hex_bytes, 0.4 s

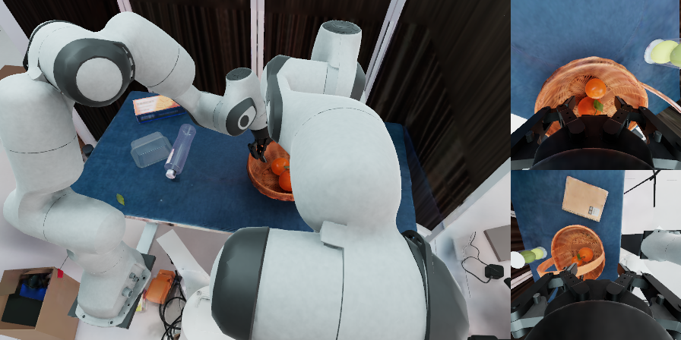R 153 630 543, -1 100 0, -20 0 -98, 85. L 65 823 682, 32 95 -2, 72 -23 66, 80. Camera 938, 0 81 59, 100 0 0

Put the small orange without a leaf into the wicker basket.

8008008008008008000037C377950F8008008000EF
